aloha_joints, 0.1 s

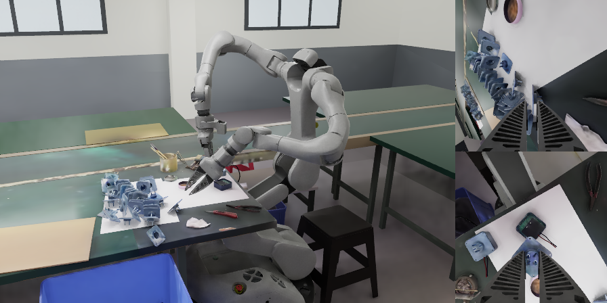R joints 38 -23 -141 -104 31 5 52, 428 -72 117, -9 5 -99, 52 86 0, 26. L joints 60 58 46 -128 49 21 -58, 581 121 92, 65 -23 -73, -54 53 -65, 18. Camera 965 1620 827, -32 -88 -34, -94 35 0
[1.053, 1.015, 0.805, -2.230, 0.851, 0.358, -1.007, 0.15, 0.667, -0.400, -2.453, -1.808, 0.536, 0.087, 0.909, 0.21]

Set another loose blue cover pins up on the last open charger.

[1.039, 0.999, 0.812, -2.215, 0.860, 0.366, -1.029, 0.15, 0.667, -0.400, -2.453, -1.808, 0.536, 0.087, 0.909, 0.16]
